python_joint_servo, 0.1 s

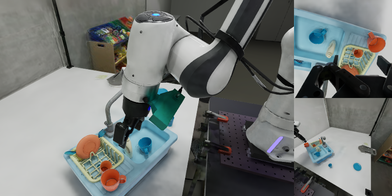R joints 6 7 19 -145 -20 161 54, 450 227 252, 19 2 -98, 16 99 5, 83. Camera 289 549 640, 26 -78 -57, -95 -32 0
arm.servo_j([0.112, 0.122, 0.338, -2.538, -0.341, 2.803, 0.947])
arm.gripper.move(0.083)

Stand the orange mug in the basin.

arm.servo_j([0.191, 0.256, 0.295, -2.423, -0.485, 2.785, 1.115])
arm.gripper.move(0.078)
